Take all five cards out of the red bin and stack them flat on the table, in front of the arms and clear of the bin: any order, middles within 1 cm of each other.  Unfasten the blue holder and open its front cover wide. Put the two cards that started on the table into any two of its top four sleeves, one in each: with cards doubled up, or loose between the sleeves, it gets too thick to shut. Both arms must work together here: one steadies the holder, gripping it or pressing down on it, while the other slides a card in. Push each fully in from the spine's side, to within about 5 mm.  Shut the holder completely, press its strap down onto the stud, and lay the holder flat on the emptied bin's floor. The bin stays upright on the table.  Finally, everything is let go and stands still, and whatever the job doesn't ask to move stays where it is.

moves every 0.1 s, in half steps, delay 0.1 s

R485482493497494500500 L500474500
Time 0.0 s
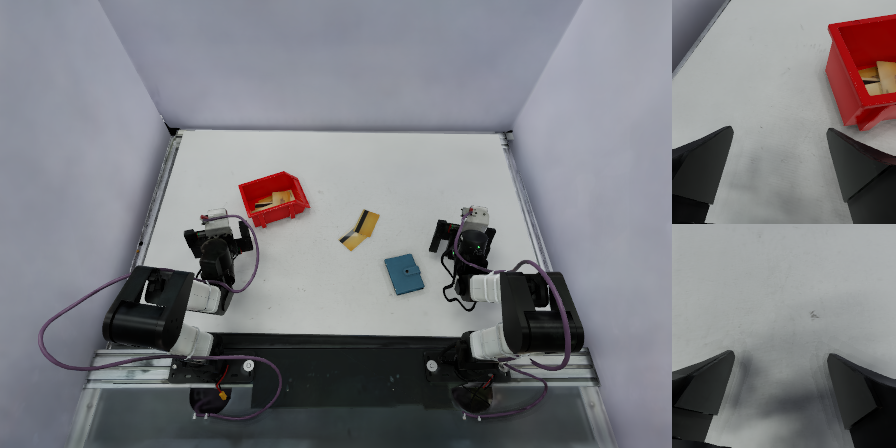C559 R586730379516545588598501481095 L423720378476522595597507523095

R468464486494490500500 L500448500
R441432474492482501500 L505402504498500499500
R418402472492474501500 L511364515497498497500
R406400465487472500500 L534368534471494491475
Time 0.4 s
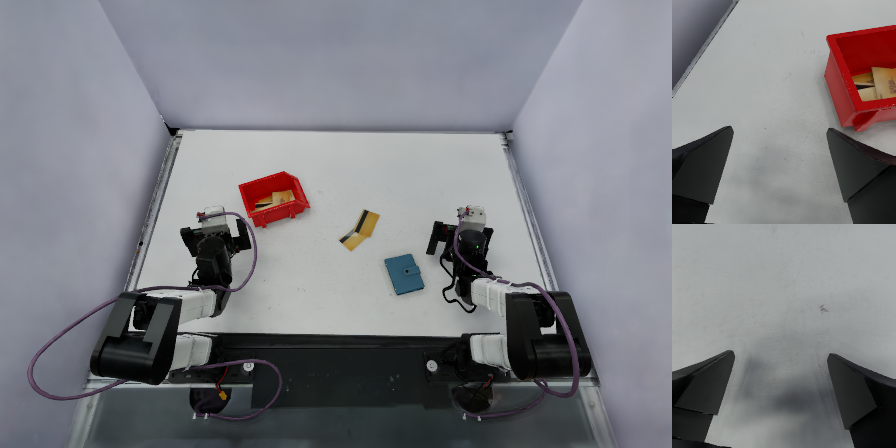C559 R581725376510547588599501488095 L423711378476521595597506523095

R401416453480474499500 L553400540442490485475
R397448436471476497500 L579480549415486480482
R399464430468478494500 L590546545402482479500
R401470429472480492500 L594598538396480480500
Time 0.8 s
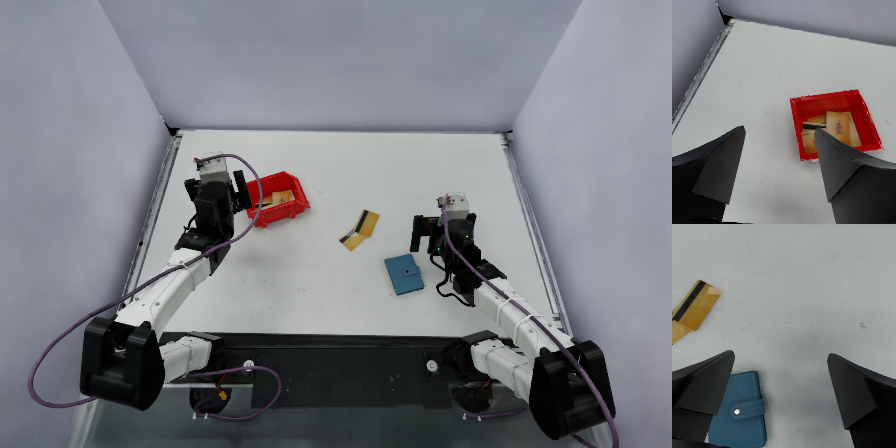C559 R562710371493550586600501508095 L434687391479534592598500522070

R401470431477484493500 L589612528400478478500
R410478439482488493500 L574580518419478478500
R421484448485492493500 L571558518433480477500
R446492465490498494500 L559542505447484479500
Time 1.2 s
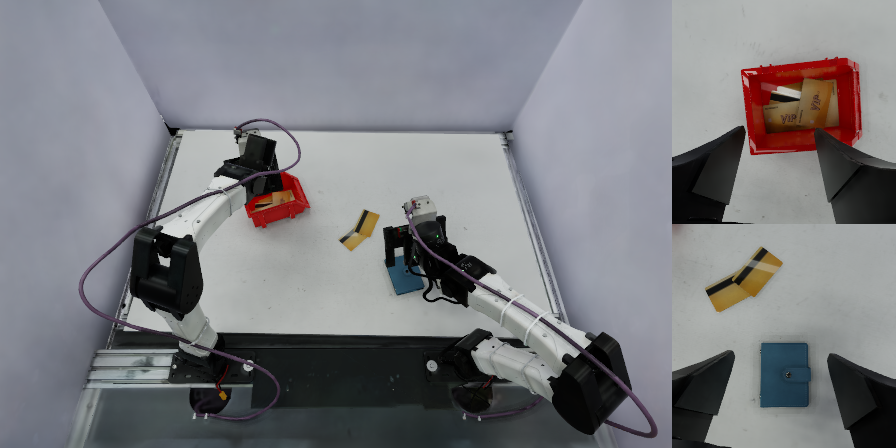C559 R543706360480559578597500525095 L449703402479573564596503527070

R460492476493502496500 L549530497457488482500
R482486493498506499500 L530514486471490488500
R493482502502508501500 L516500482482494493500
R501480508504508501500 L509490484491496495500
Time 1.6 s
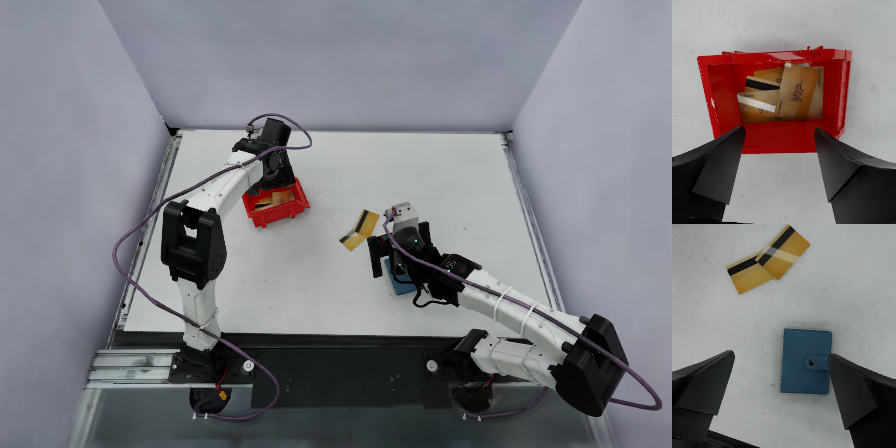C559 R536708355479565573596498529095 L456709405482586547595502532070

R501478508504508501500 L506486490
R499478510506506502500 L508482497
R499478510506506502500 L507482501
R498480509506504502500 L506482502
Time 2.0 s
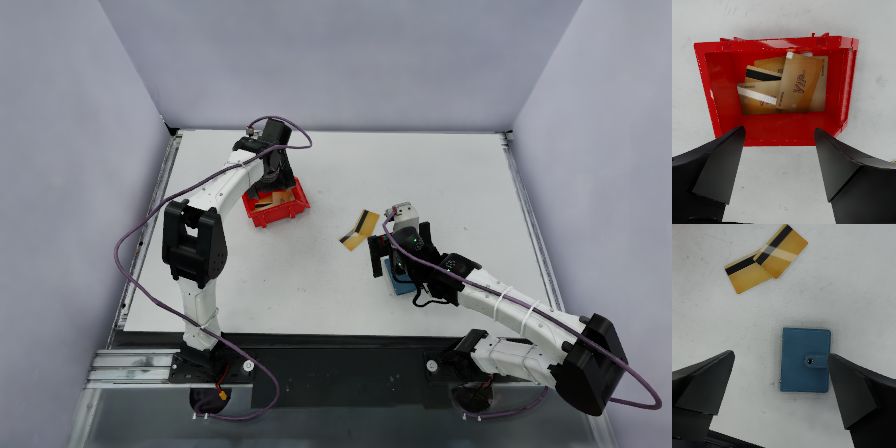C559 R537707355480565574596498528095 L456710403482588544595503532070

R498486506 L504490501
R499494502 L500496500
hold
hold
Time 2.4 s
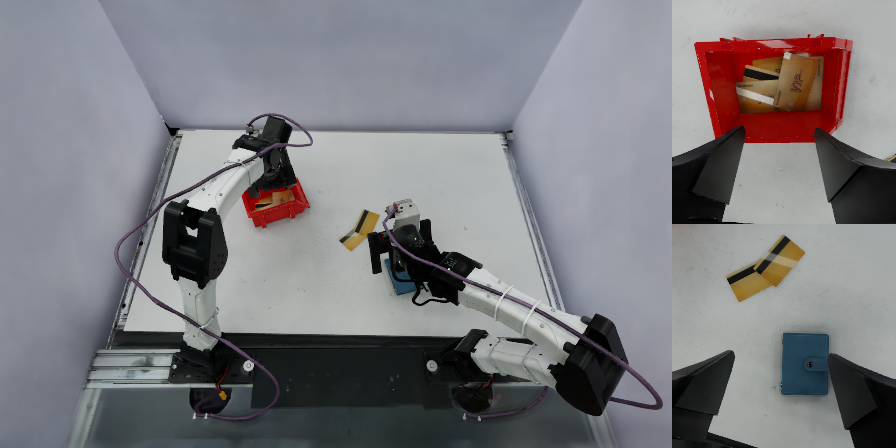C559 R536705356481563575596498526095 L457708403483588544594502533070

hold
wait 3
L504508514497504500500
L508516528494508500500
L512542542487518502500
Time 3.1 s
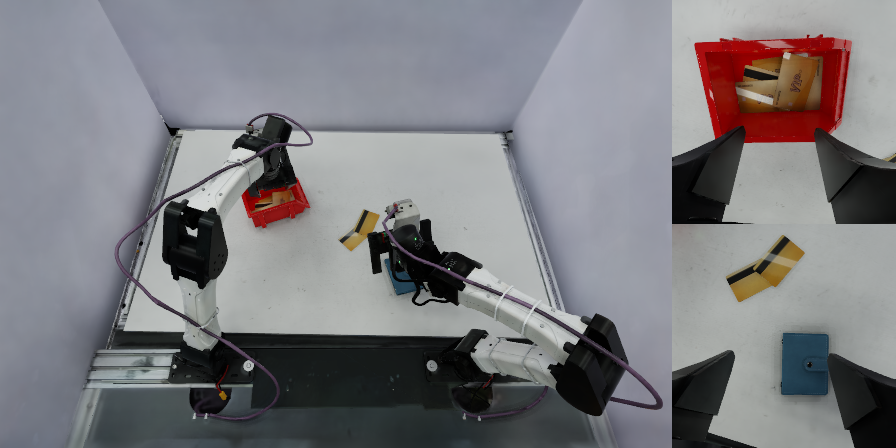C559 R536705356481563575597498526095 L458707404483588545594501533070

L512574544479524506500
L508600528475528508500
L500608513477526509500
L492596501484520507500
